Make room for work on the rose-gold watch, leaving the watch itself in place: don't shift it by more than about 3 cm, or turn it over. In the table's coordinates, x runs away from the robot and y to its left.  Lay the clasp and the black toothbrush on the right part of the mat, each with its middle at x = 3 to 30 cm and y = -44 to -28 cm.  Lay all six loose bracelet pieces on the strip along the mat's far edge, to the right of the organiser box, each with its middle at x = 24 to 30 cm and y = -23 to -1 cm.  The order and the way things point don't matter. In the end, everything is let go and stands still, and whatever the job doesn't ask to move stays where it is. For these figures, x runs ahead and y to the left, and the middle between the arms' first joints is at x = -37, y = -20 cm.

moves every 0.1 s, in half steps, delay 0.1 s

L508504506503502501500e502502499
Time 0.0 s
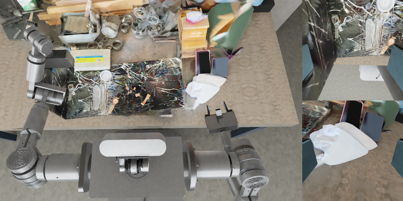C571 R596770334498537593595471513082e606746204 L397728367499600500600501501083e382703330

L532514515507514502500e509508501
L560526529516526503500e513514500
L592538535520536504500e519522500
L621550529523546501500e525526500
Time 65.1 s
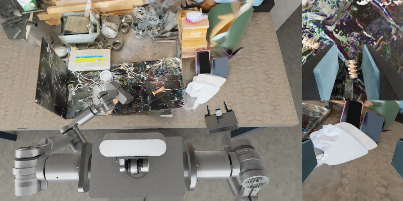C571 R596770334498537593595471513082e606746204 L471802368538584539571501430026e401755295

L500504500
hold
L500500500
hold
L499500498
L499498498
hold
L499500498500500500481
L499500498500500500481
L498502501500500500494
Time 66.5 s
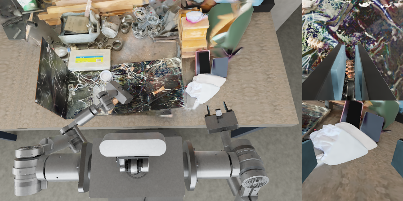C571 R596770334498537593595471513082e606746204 L471799368537583541572501431009e401755296

L489402535504484494500
L483396550506482494500
L480400555507482496500
L490442533506490498500
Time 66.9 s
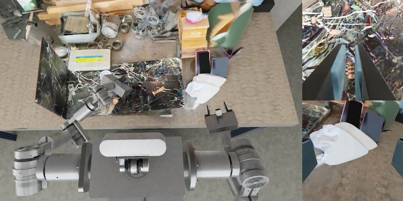C571 R596770334498537593595471513082e606746204 L468780376535581547580501440009e403751301

L501482510e494492513
Le491496505
hold
hold
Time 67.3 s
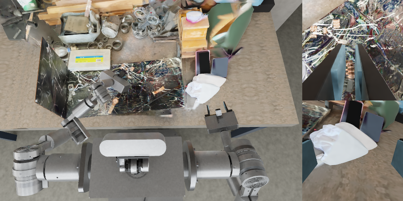C571 R596770334498537593595471513082e606746204 L468775378534580549581501442009e404748304

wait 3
L501502504e499498503
L504508511e500494506
L506518523498502501500e499490511
L505524534e501486516
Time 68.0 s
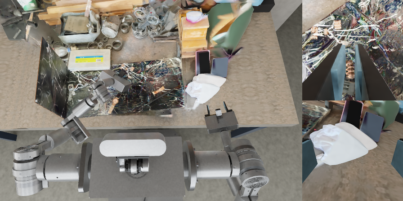C571 R596770334498537593595471513082e606746204 L468776380534580549581501442009e404748305

L504528545501502502500e502482518
L502536550e503480522
L498538558e502476525
L491540562e503472527
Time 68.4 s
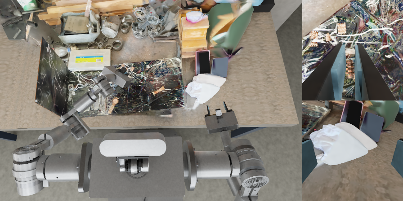C571 R596770334498537593595471513082e606746204 L468784390534580549580502441009e404744309

L483542563499498498500e503470527
L475538563499496498500e503470527
L466536562500492500500e504468526
L463532559501492497500e504470524
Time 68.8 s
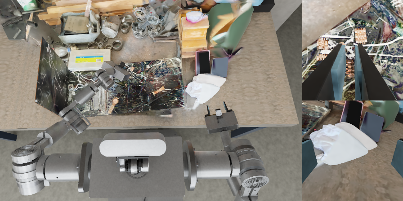C571 R596770334498537593595471513082e606746204 L464793404534580549582501442009e404737315

L459528554503492497500e503472520
L455522549504490499500e502474518
L457516542502492499500e504474518
L464512531502492499500e503478514
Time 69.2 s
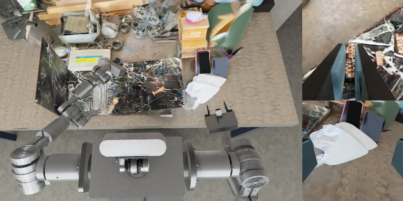C571 R596770334498537593595471513082e606746204 L455798415532579553585501448009e405732319

L474508523504494499500e501486508
L484504514e502492506
L493500504e501494504
hold
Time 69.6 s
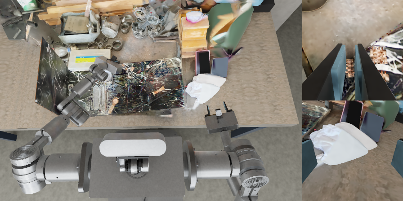C571 R596770334498537593595471513082e606746204 L450800419531578555587501450009e405729321

hold
hold
hold
L500502500
L500504500
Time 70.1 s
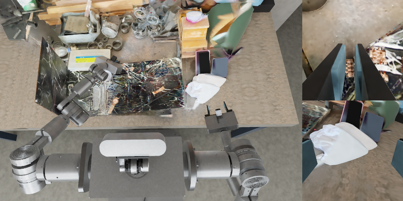C571 R596770334498537593595471513082e606746204 L451800419531577555587501450009e405729321

L500504500
L500504500
hold
L500504500
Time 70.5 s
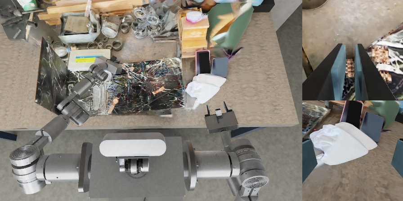C571 R596770334498537593595471513082e606746204 L450801419531577555587501451009e405729321

L500506500
hold
hold
L500504500e496492506
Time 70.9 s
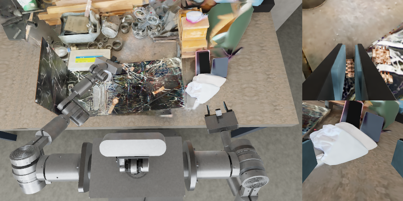C571 R596770334498537593595471513082e606746204 L450801419531577556587501451009e406729321

L500506500e496490508
L500500500
L500500500
hold
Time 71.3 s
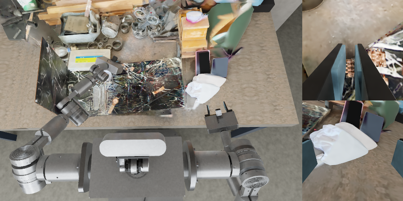C571 R596770334498537593595471513082e606746204 L452801419532577556587500450009e405728322

hold
L500500500500500500510
L500498500500500500510
L500484500500504500505
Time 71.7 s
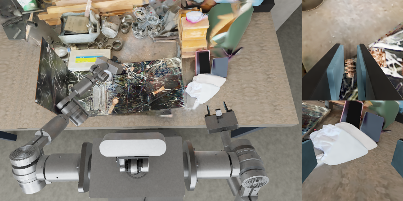C571 R596770334498537593595471513082e606746204 L452801419532577556587500450016e405728322

L502472499500506500500
L510448478499512503514
L518430454499518503514
L525432437500518500505
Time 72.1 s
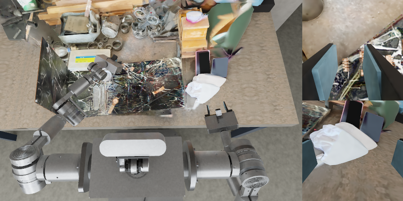C571 R596770334498537593595471513082e606746204 L453792416534578553583501444030e399729322

L530440425499518503500
L518468458499512503500
L503492491
hold
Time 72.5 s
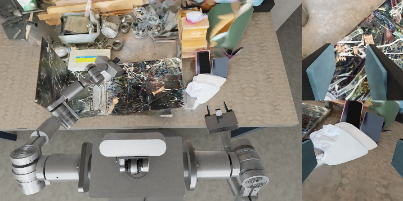C571 R596770334498537593595471513082e606746204 L458783405539578548577501436032e392731319

hold
hold
L503504495500502500500e499502498
L509516482499512503500e499504498
L516532465496524506500e501504497
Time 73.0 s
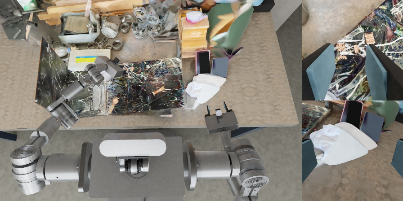C571 R596770334498537593595471513082e606746204 L458784404539579547575502434032e392732319

L522542453494534508500e504504499
L525548443494540506500e504504499
L526544439495540504500e503506497
L526540439495540504500e503506497
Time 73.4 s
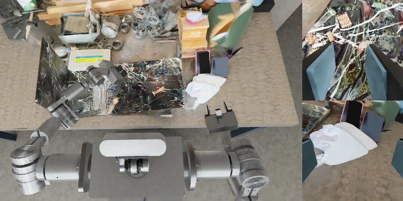C571 R596770334498537593595471513082e606746204 L463793393546583533555502416032e392732319

L524534446496536501500e506504498
L520524458497528499500e501504497
L510514473500516500500e499502498
L505504490e499502498
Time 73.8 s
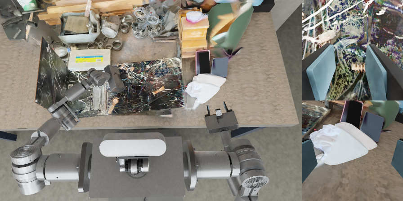C571 R596770334498537593595471513082e606746204 L467799383551584519533501406032e392733318

hold
hold
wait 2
L499500498
L499502498
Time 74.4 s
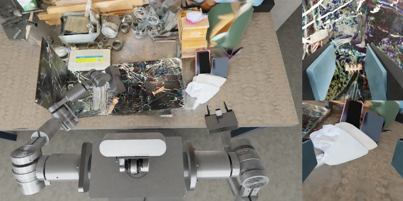C571 R596770334498537593595471513082e606746204 L468800382551584518532501405032e393734318

L499504498
L499504496e509514489
L501504496e510518486
L504504494
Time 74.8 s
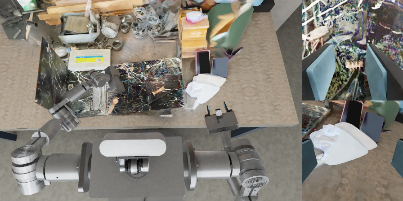C571 R596770334498537593595471513082e606746204 L467801382551584519532501405032e393735317

hold
L500502500
L500502500
L499504498
hold
L498502501
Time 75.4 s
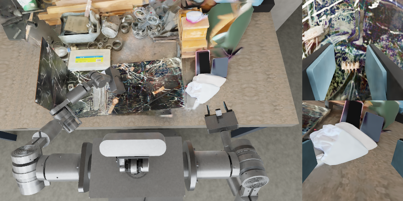C571 R596770334498537593595471513082e606746204 L468801381551584518532501405032e394736316

L500504500
Le509508495
L500502500
L502502499
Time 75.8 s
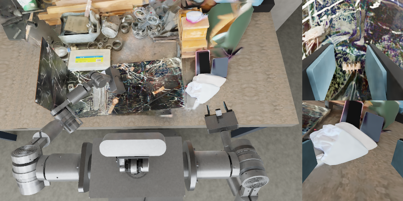C571 R596770334498537593595471513082e606746204 L468802381551584519532501405032e394737316

L500504500
L500500500
L500500500
hold
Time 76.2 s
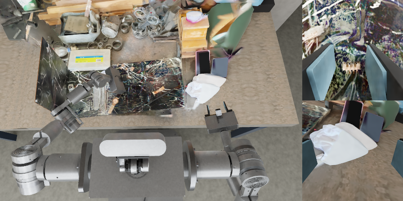C571 R596770334498537593595471513082e606746204 L468802381552584518533501405032e395737315

hold
L499502498500500500478
L500502500500500500478
L500502500500500500490
L498502501500500500494
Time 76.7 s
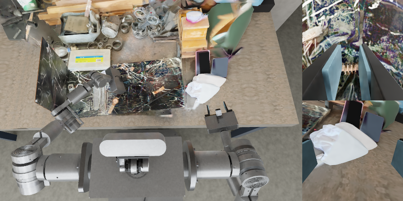C571 R596770334498537593595471513082e606746204 L468802381552584518532500405018e395737315

L498488501500500500494
L499474498500500500493
L489448523
L474430549500500500504
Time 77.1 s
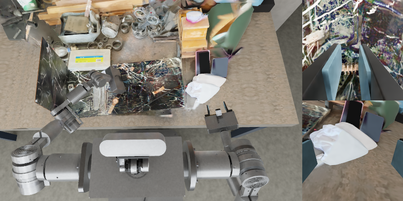C571 R596770334498537593595471513082e606746204 L468798381552584518532500405018e395735317

L468430563
L463434573502500499490
L477462544
L496488512501500502504
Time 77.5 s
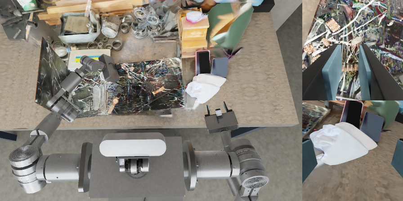C571 R596770334498537593595471513082e606746204 L461785394552584519532501405018e394724324

hold
L500500500500500500490
L500500500500498500504
hold
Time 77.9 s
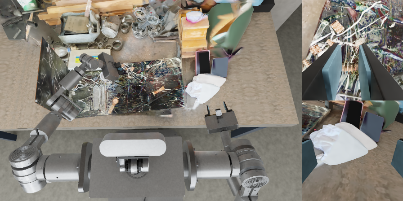C571 R596770334498537593595471513082e606746204 L461784395551584519532501405018e395723325

L500500500500500500490
hold
L500498500500500500504
L499502504500496500500e501504497
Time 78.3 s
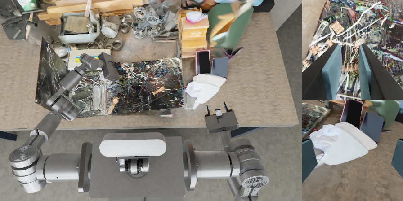C571 R596770334498537593595471513082e606746204 L461784395551584519533501405018e395723325

L495510516500486500500e507510496
L489520529501474502500e515516493
L485528537499464503500e524520490
L482534540498458501500e532522487
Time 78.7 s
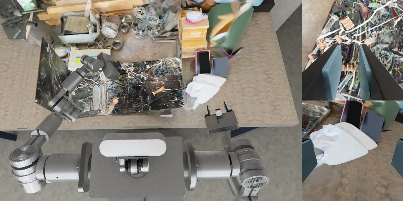C571 R596770334498537593595471513082e606746204 L458787399547585526546502411018e397725324

L480536540500454500500e533524485
L480538536500454500500e534524482
L482538529499456498500e536522482
L484534520501460497500e532522481
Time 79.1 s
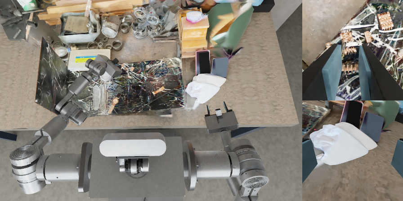C571 R596770334498537593595471513082e606746204 L453795408535585540573502432018e404730320

L489528512501468497500e526520483
L494522506499478496500e522510489
L497514503499486498500e515506493
L500504500e503502497
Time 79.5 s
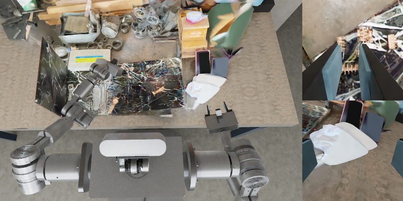C571 R596770334498537593595471513082e606746204 L451800411527584548586501450018e409733317

hold
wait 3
L500502500
L498506501
L500504500
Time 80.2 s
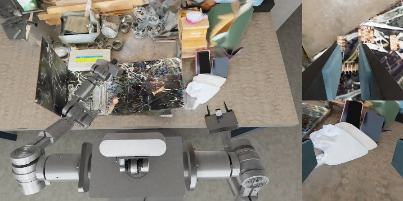C571 R596770334498537593595471513082e606746204 L451800411526584548587501451018e409734317

L500502500
L500504500e485496507
Le484494508
L494504502
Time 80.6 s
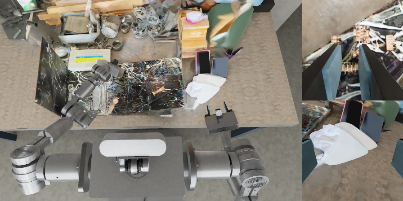C571 R596770334498537593595471513082e606746204 L452801411527584548587500451018e409733318

L498504501
L500504500
L500504500
L500500500
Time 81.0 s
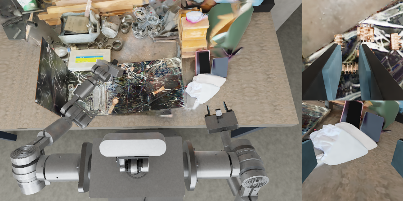C571 R596770334498537593595471513082e606746204 L451802411526584548587501451018e408733318

hold
hold
hold
L500500500500500500514
L500498500500500500508
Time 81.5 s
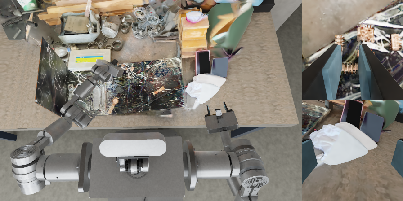C571 R596770334498537593595471513082e606746204 L451802411526584548587501451021e408733318

L500482500
L500468500
L516436484500500500540
L534410468500500500540e478508497
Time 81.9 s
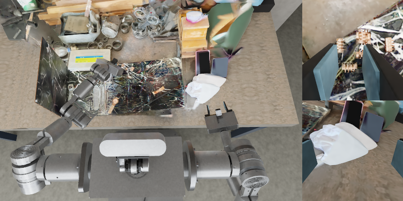C571 R596770334498537593595471513082e606746204 L452796410526584548587501451033e407733318

L547408457502500499540e483504499
L547416451503500501522
L538438462502502499506
L527456474
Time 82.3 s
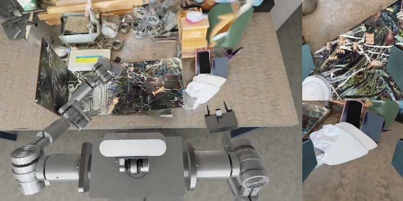C571 R596770334498537593595471513082e606746204 L460778402526583549587501451081e405734317

L513478489
L504496499e494492506
Le492494507
hold
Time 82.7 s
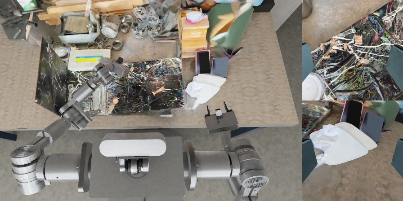C571 R596770334498537593595471513082e606746204 L464775398527584548587500450081e406734318

hold
hold
hold
hold
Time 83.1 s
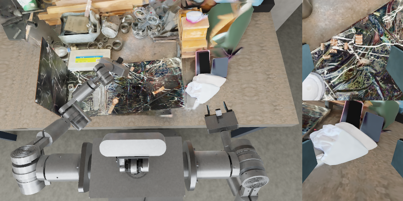C571 R596770334498537593595471513082e606746204 L464775398527584548587500450081e405734318

hold
hold
hold
hold
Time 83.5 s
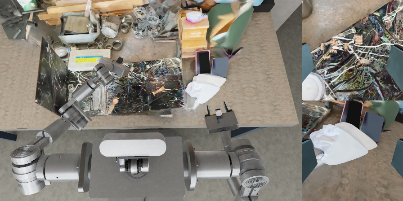C571 R596770334498537593595471513082e606746204 L464774399527584548587500450081e405734318

hold
hold
hold
hold
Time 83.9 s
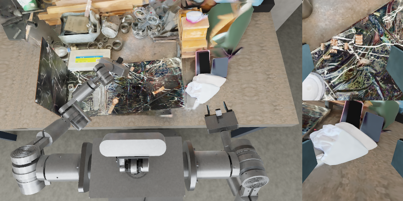C571 R596770334498537593595471513082e606746204 L464774399527584548587500451081e405734318

done
